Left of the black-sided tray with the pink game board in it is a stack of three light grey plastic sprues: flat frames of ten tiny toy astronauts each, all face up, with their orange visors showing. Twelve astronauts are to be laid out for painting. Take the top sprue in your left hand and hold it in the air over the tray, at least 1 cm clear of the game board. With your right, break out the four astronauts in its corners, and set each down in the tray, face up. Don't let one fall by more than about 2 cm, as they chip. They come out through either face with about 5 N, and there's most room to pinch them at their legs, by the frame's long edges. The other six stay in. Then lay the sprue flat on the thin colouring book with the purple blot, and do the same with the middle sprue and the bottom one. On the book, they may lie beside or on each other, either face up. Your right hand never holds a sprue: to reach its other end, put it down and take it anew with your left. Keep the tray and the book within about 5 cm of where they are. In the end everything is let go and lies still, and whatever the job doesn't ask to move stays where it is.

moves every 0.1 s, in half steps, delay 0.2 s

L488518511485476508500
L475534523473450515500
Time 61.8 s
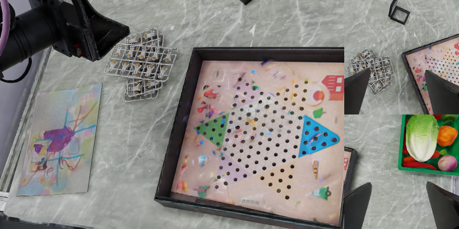C555 R538619324514557581599485494089 L419624364561547563577484438087

L462554536455422519500
L452554547447404519500
L442554549441390512500
L433558545436382509500
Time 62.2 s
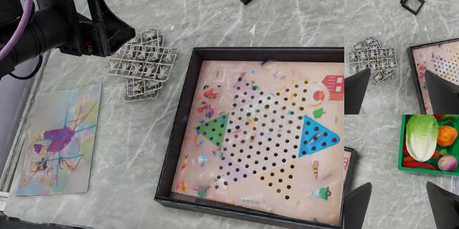C555 R538619324514557581599485494089 L416633369536566566593481468087

L430562534435380502500
L432564525433380494500
L432566517433380486500
L429566513435380477500
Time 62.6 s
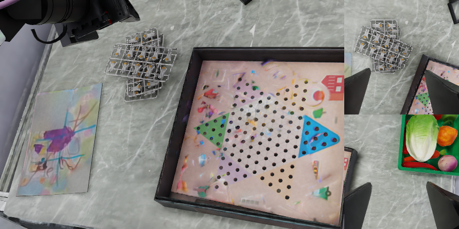C555 R538619324514557581599485494089 L410644379504586551595481525087

L439568505437380468500
L454570497439382461500
L477570489451398459500
L494568485460414462500
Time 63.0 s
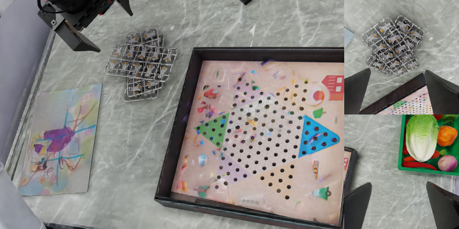C555 R538619324514557581599485494089 L401654384495596526568484572087

L505554480475444473500
L512546483484466483500
L510540483487482491500
L506530492490490494500
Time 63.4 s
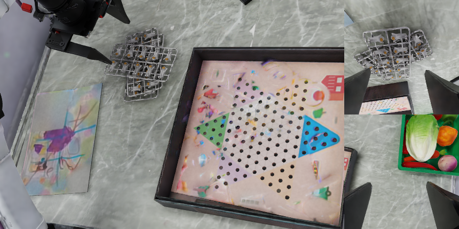C555 R538619324514557581599485494089 L399664384502599512538488592087

L503522495493494498500
L501518494494496499500
L498512492494496499500
L498510490494498499500
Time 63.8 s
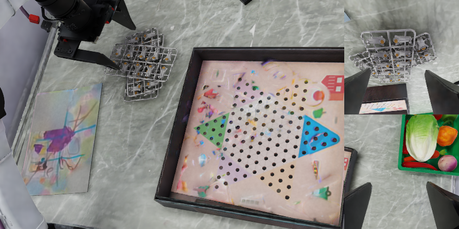C555 R538619324514557581599485494089 L400667384504599511535489593087

L497510488492498500500
L497510488492498500500
L497508488492498500500
L497506488494498499500
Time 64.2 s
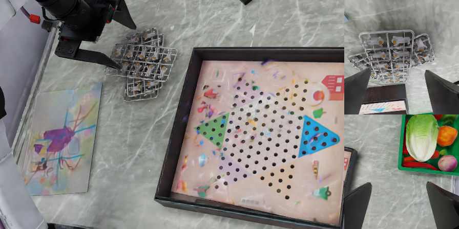C555 R538619324514557581599485494089 L400668384504599511535488593087

L497504488494498499500
L497502488
L498502490
L496502493
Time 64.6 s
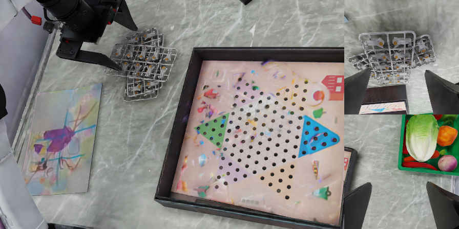C555 R538619324514557581599485494089 L400668384504599510535490593087

L499502494
L500500498
hold
hold
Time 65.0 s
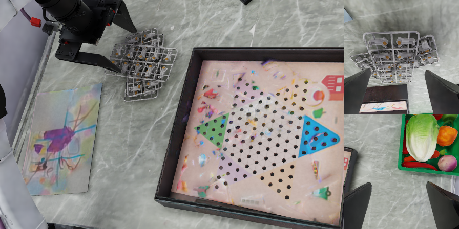C555 R538619324514557581599485494089 L400668383504600508534491594087

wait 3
L494512499
L489526498499498502500
L489530498
L493526504500500502500
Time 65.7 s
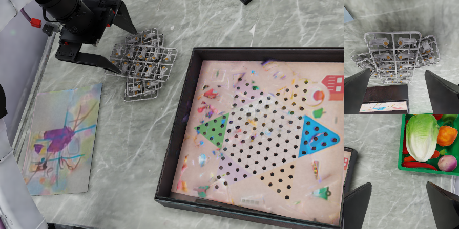C555 R538619324514557581599485494089 L399670381504600506534493594087

L496522509500500502500
L498520509
L498518507
L498514509502500501500
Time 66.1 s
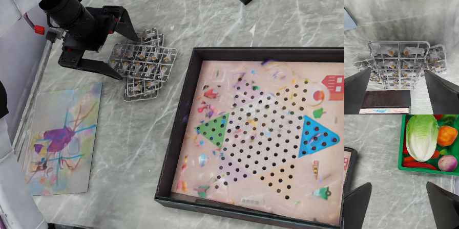C555 R538619324514557581599485494089 L399674381503600503533496594087

L498508509
L496504509
L496502509
L497498511
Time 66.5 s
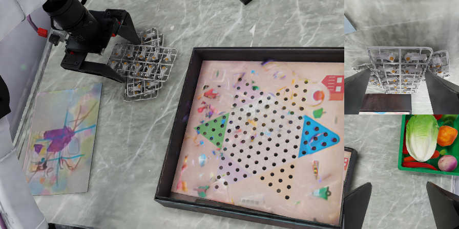C555 R538619324514557581599485494089 L399676380503600502533497594087

L498498511
L498498509
L498498509
L497498505
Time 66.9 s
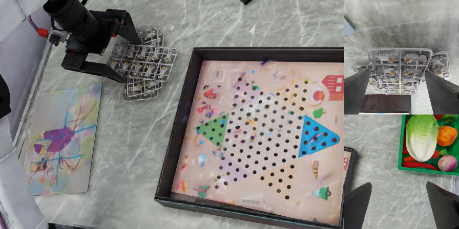C555 R538619324514557581599485494089 L399676381503600503533496594087

L497498503
L497498503
hold
hold
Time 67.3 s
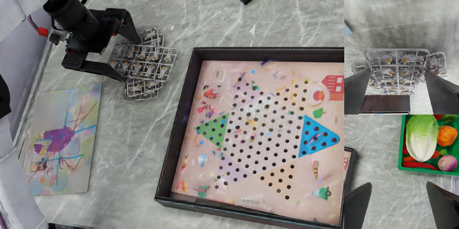C555 R538619324514557581599485494089 L399676382503600504533495594087

hold
hold
L500498500500500500460
L500498500500500500460
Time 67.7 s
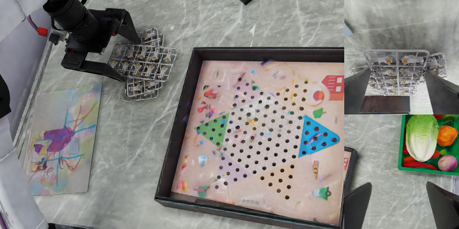C555 R538619324514557581599485494089 L398676382503600504533495594087

L500498500500500500460
L502498500500500500460
L502498500500500500460
hold
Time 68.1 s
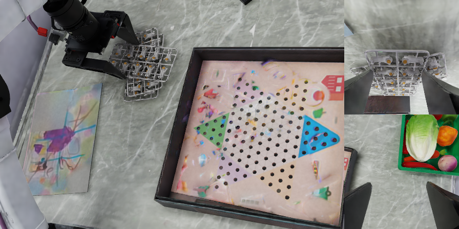C555 R538619324514557581599485494089 L398676382503600504533495594076

R480510501500490502460 L500490502
R459520500500482502460 L500480502504500499490
R426536500501466504460 L512454497504508499490
R397538501503452505465 L520432491504516499490
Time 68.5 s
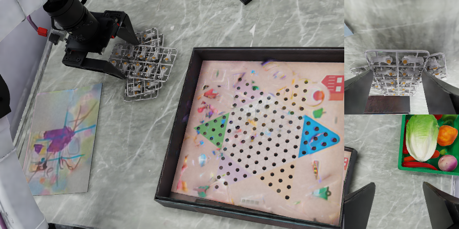C555 R538621324513559580599485495051 L398675382503600504533495594076

R369538505510438506470 L560406469504546499490
R356540509512430507484 L596390446504574499490
R346544511513424509500 L645400411504612499490
R344542511513422511500 L675412389501636498490
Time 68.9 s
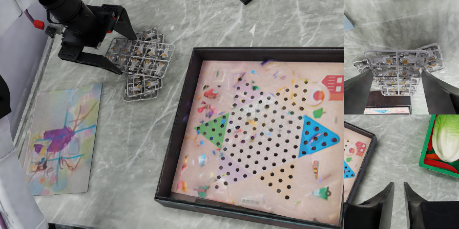C555 R518634321486563577596490526016 L405668380503600504549495587076

R341542514515422511500 L679442380501648498490
R339546515515422513500 L673466383500650500490
R338544513515422513500 L653496394500640500490
R340540512516422515500 L639520404500632500490
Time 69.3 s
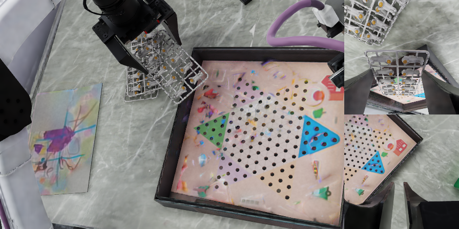C555 R499644321459562567583495555016 L431661365505600503590494542076

R345532515516424517500 L600544428497604503490
R351528516516428517500 L572554447497580503490
R365518519516434517500 L540546478498548500490
R373500527519438518500 L523534494499528496490
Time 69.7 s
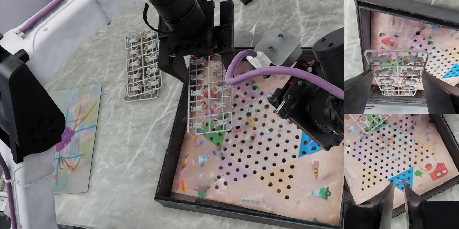C555 R476658321434562543556502583016 L450665350504600498599496484076

R384480539523446519500 L513526501499514496490
R394474538523450519500 L508526500498510499490
R411476530520464516500 L507526494496508501490
R423478523515476513500 L504526493496506501490
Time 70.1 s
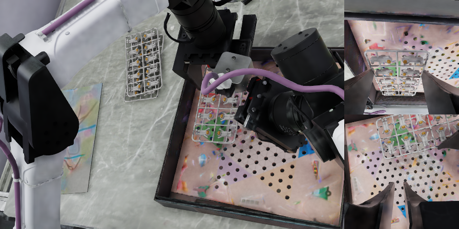C555 R463662324424558529538503592016 L452668350504600498597495478076

R446480515513484509500 L504518493496506499490
R463482515510490508500 L505512495498506499490
R477482514508492508500 L504512493496506499490
R481482513508494508500 L504512493496506499490
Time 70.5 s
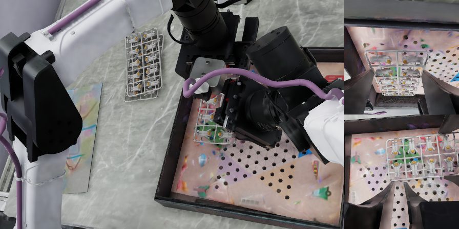C555 R456664325421556524530502595016 L452669351504600498597496477076

R481478513508494508500 L504512493
R482476513508494508500 L504510493
R482478511508494506500 L504508493
R482478511508494506500 L503504495
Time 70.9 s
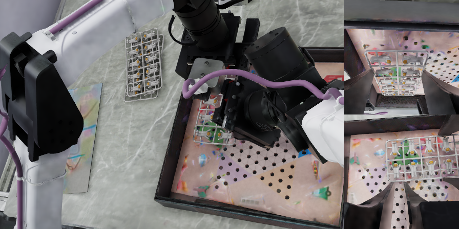C555 R456664326420555524530501595016 L452670351503600497597496476076

R484478510508494506500 L501504496
R484480510508494506500
R487484505505496505500
R492492502
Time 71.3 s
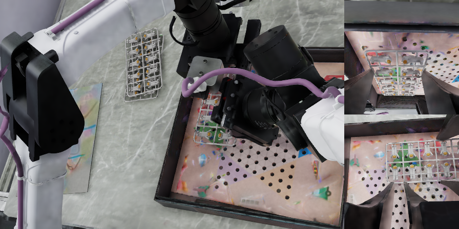C555 R455663327419554525529500596016 L452671350504600496597495475076

R496498499
hold
hold
hold
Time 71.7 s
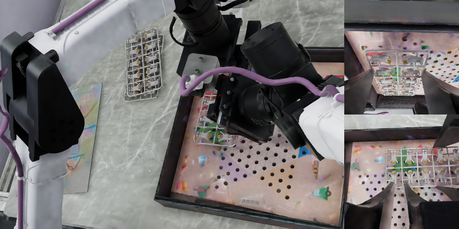C555 R453662327418552523527499596016 L452671350504600496597495475076

hold
R490512494500496498500
R481522488501492498500
R481528488499492496500
R490528492
R500520498497500497500
R505514503
R504512501
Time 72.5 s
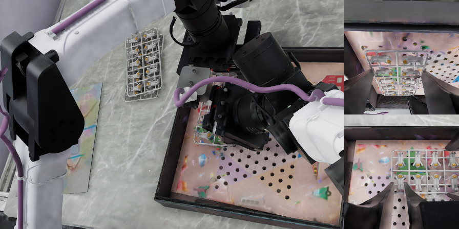C555 R451666325418554520524500597016 L452671350504600496597495475076

R504512501498502499500
R504510501
R504510501
R504506501
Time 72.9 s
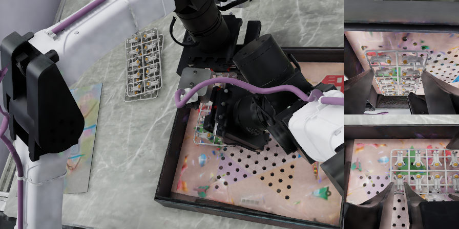C555 R450667325418554520524501597016 L452671350504600496597495475076

R504504501
R504504501
R504504501
R504504501
R504504501
R504502501
R504502501
R504502499
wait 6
R502502500500500498484
R502502500500500500484
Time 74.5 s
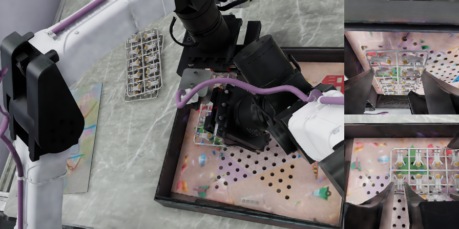C555 R450668325418554520524501597016 L452671350504600496597495475076

R501502498500500500490
R501502498500500500490
R501502496500500500490
R501494498
R500484498502500501490
R501472498
R501462498500500500490
R501450498
R501444498
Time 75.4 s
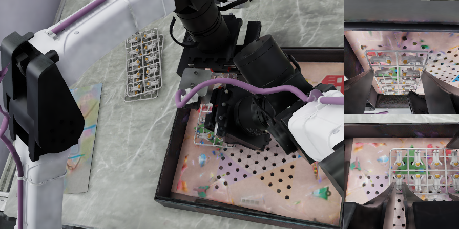C555 R451667325419555520524501597011 L452671350505600495597494475076

R509444504 L497500503
R519444510 L497500505
R546452522 L496500507
R575458535505500505490 L496500507505500503490
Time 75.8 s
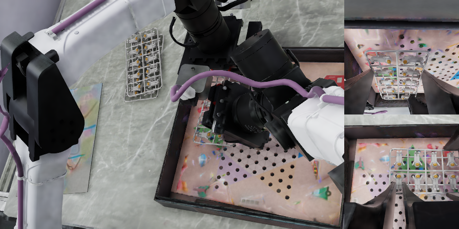C555 R452664324420556519524503597011 L453671349506600494597493477076

R591474554508502506490 L491500506505502505490
R599488566511506503490 L480500501502506510490
R587506576513508501490 L464498496498508515490
R555520565511502502490 L475498492494504508490
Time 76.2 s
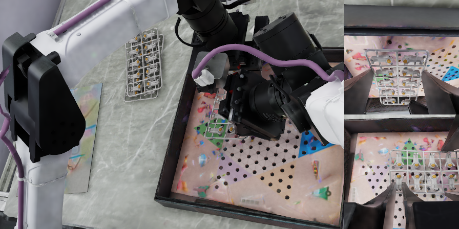C555 R462663329419554520526504596011 L456671350508600499597492477076

R515534537507492502490 L492498492
R497540519505490505490 L505498495
R493524514508492506490 L511498495497498495490
R493512512508494506490 L513498495499498494490
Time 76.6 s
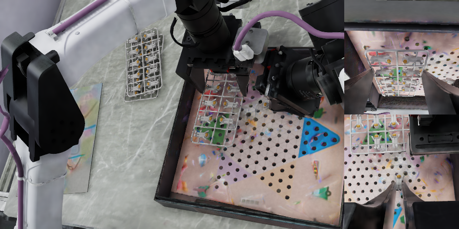C555 R470670336420556523530503595011 L451671350502600497597498474076

R496508507505494505490 L514498497499498494490
R496512501501494504490 L512500497
R498512499499494504490 L510500500
R498510499499494504490 L508500500
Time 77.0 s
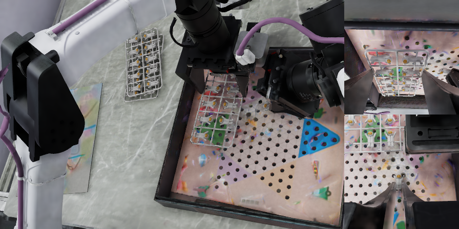C555 R470672338420555524529501596011 L451671350502600496597497474076

R498504500501496504490 L507500502
R499498502503496503490 L505500503
R499496502503496503490 L503500503
R499498502503496503490
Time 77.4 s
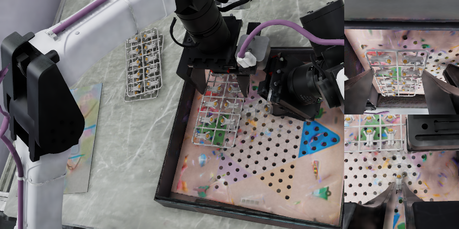C555 R470673337420555523529503596011 L452671350503600496597496475076

hold
hold
hold
hold
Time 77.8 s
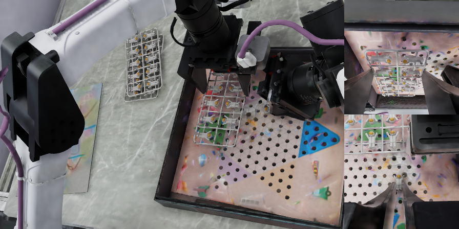C555 R470673337419554522528502596011 L452671350504600496597495475076

hold
hold
hold
hold
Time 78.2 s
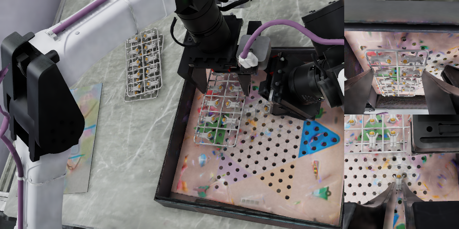C555 R470673337419554522527502596011 L452671350504600496597495475076

R500498500500500500514
R500498500500500500508
R500498500500500500507
hold
hold
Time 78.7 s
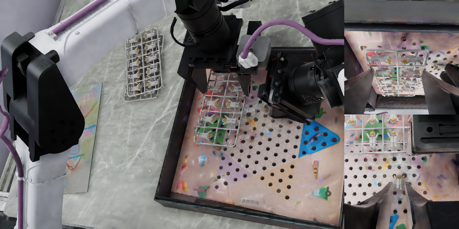C555 R470673337419554522527502596019 L452671350504600496597495475076

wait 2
R499490502
R499482504504500501500
R499472506507500502500
R498462507509500502500
R498440507509500502500
R495420505509500502500
R467416481507498502500
R440426455
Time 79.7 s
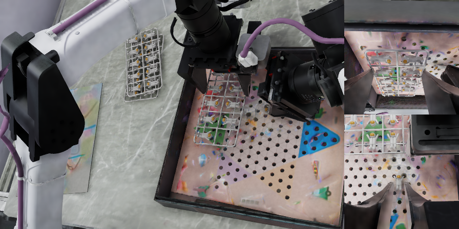C555 R469670338418553523527501596019 L452671350504600496597495475076

R413456429498498500500
R392482411493498498500
R396502435493502496500
R404504468495508497500
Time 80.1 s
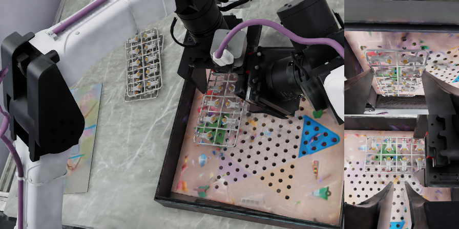C555 R458661331416551519521498598019 L452671350504600496597495475076

R417498504500512498500
R422500525500512498500
R434504535500512500500
R444506530502512500500
